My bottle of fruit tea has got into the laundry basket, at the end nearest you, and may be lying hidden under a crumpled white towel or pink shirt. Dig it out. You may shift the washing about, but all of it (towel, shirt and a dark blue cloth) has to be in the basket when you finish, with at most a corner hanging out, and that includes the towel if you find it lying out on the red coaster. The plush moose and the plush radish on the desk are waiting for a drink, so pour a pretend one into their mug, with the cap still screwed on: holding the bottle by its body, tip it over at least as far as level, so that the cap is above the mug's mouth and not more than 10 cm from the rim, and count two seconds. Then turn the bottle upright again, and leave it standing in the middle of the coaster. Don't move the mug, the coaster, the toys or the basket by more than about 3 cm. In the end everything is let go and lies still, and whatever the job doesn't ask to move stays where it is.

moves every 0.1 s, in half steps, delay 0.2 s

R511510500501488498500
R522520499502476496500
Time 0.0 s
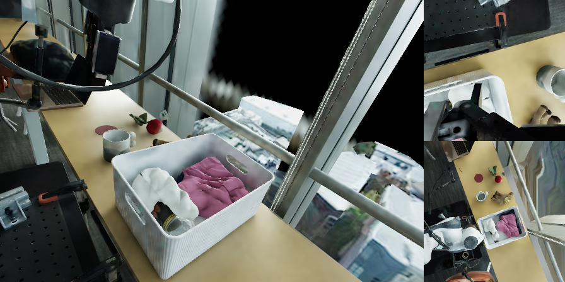C528 R447532352474596511451477584088e373442272

R538532499503462493500
R550540500504452491500
R558544501504446491500
R562544503504444491500
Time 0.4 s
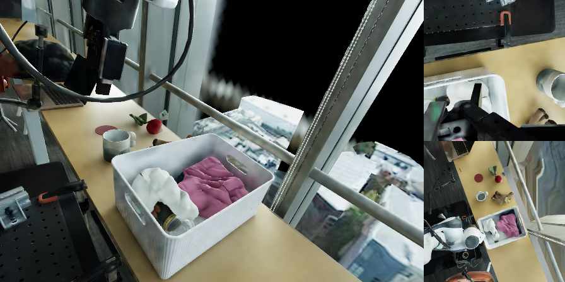C528 R449535351475596509441478578088e375442273

R563542505504444491500
R563542505506444492500
R563540505506442492500
R564540504504442491500
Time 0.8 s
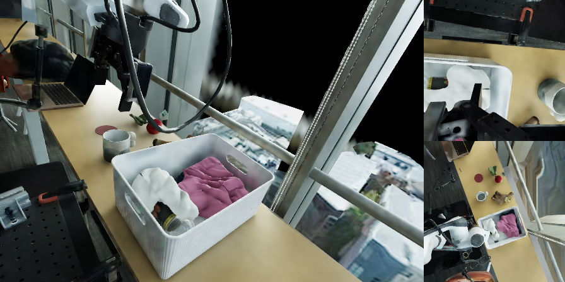C528 R456542351477597504422479559088e381441277

R564540504505442489500
R564540504505442489500
R564540504505442489500
R564540504505442489500
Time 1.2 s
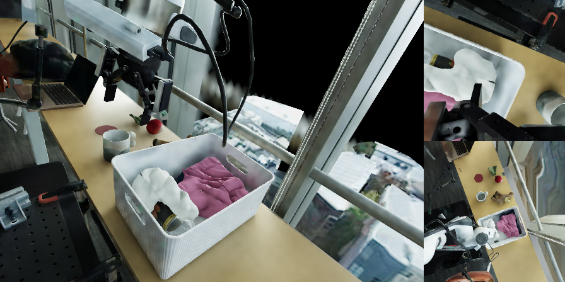C528 R464548351480598501408481535088e387441282

R564540504504442491500
R564540504504442491500
R564540504504442491500
R566540504505444489500
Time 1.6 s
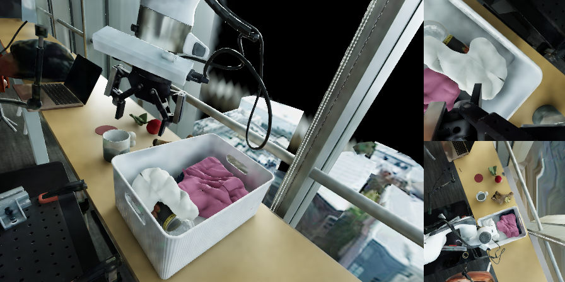C528 R471555351485599498401485508088e392442286

R566542504505444489500
R564542504505442489500
R564540504505442489500
R564540504505442489500
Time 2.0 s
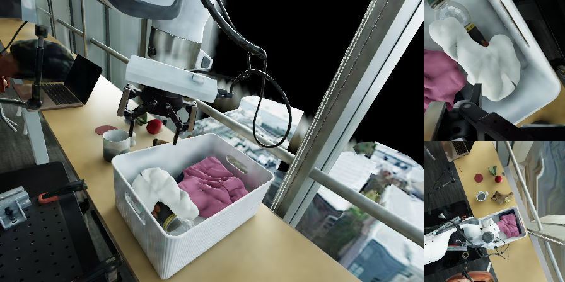C528 R479562351490599498402490481088e397443291

R551528503503458493500
R548524501503462493500
R548522501503464493500
R548520501503464493500
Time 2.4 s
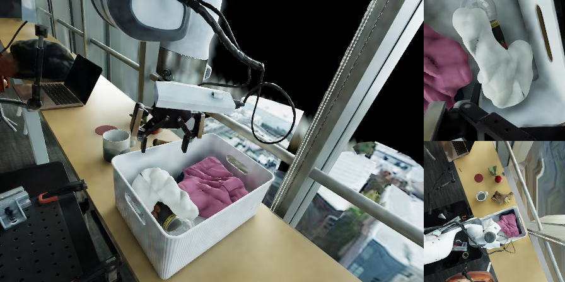C528 R485568351494600498410494458088e402444294

R538514499502472494500
R536512498502476494500
R533510499502478494500
R534510497502480494500
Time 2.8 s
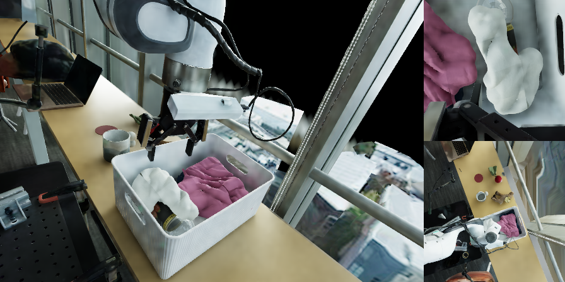C528 R489571351497600498417496445088e404446297

R534510497502480494500
R534510497502480494500
R533512499502480494500
R529508499502484496500
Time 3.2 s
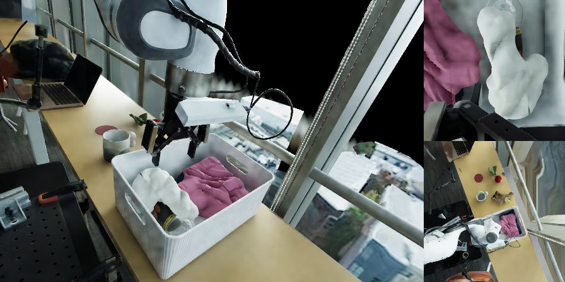C528 R491573351498600499422498437088e406446298

R524504500502490496500
R520500498501494498500
R518498499
R518496499
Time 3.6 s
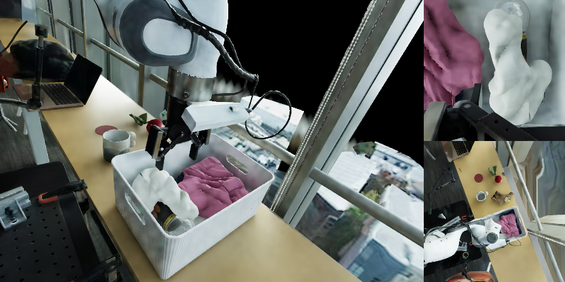C528 R493574351499600499426499433088e407447299

R516496498
R514498497
R509498499
hold
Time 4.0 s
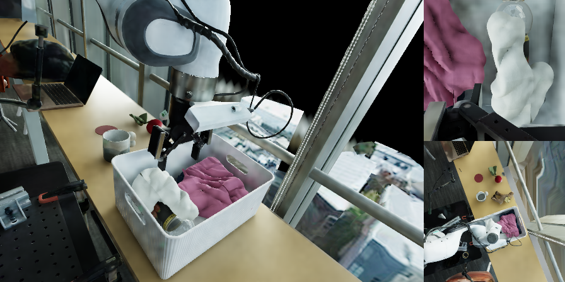C528 R494574351500600499427499432088e407447299

hold
R497500503
hold
hold
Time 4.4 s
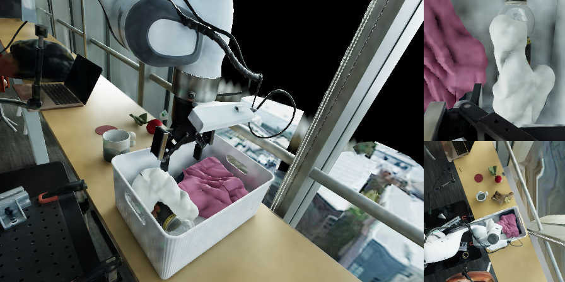C528 R495574351500600499427500432088e408447299

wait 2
R497530501
R497560503
R495560502
R493578501
R494586504
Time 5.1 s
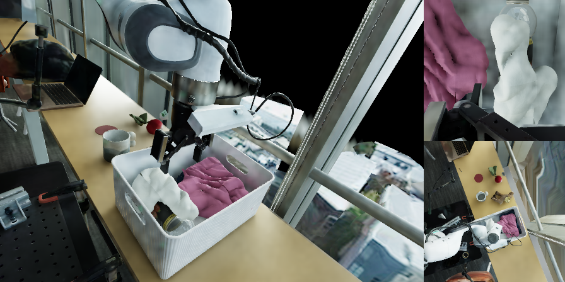C528 R495577351501600499427500431088e409448301

R494574504
R495580502
R495584502
R496578500
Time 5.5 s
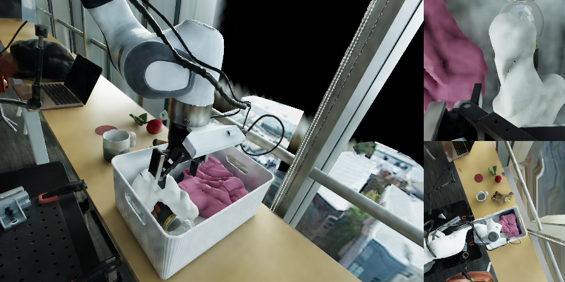C528 R495589352500600498427499432088e415452305

R496572500
R497562501
R499552502
R501532503
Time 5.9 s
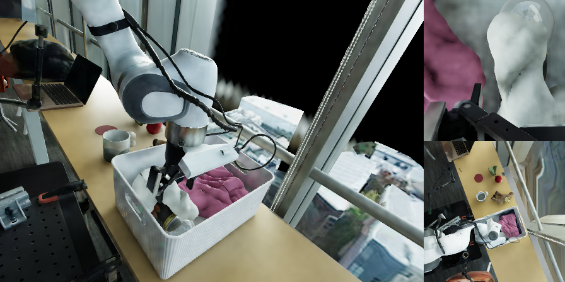C528 R495602351500600498427499432088e420456310

R501516503
R502504505
R502498505
R502498505504500500460
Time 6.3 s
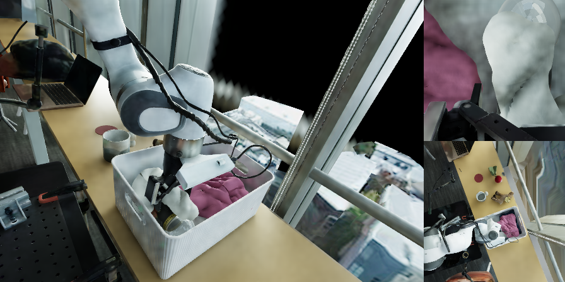C528 R494606351500600498427499432088e423458312

R500498504504500500460
R501498503503500499460
R500500500500500500460
R498500499500500500460
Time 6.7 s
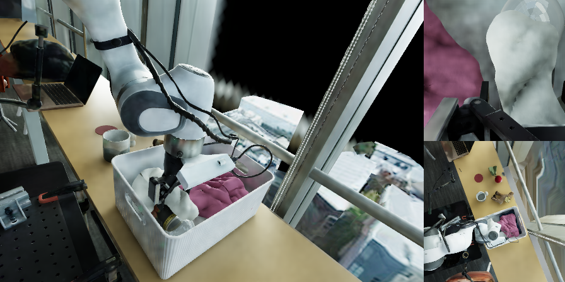C528 R495606352500600500427500432070e423459312

R497500501500500500460
R497500501500500500460
R498500499500500500460
hold
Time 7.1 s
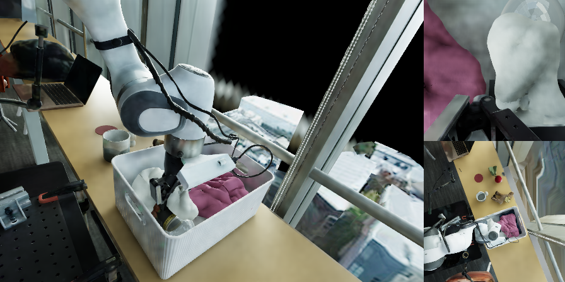C528 R495606352500600500427500432061e423458311

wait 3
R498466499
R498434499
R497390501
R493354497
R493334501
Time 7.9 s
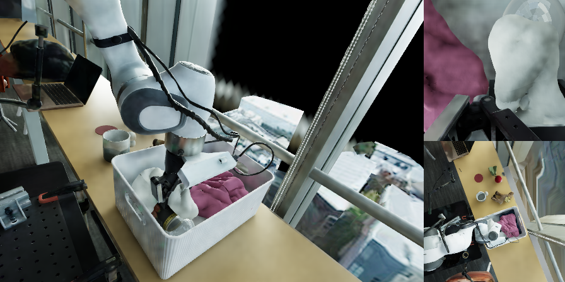C528 R495603352501600501427501432061e421457310

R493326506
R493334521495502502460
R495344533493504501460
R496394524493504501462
